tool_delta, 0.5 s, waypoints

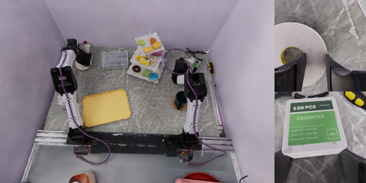R 400 951 695, 71 27 65, 68 -3 -73, 90. L -364 934 721, 28 83 47, 87 -1 -50, 34. Camera 972, 1 89 46, 100 -1 0

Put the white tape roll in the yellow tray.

R527498495501504503485 L510499492501502501486
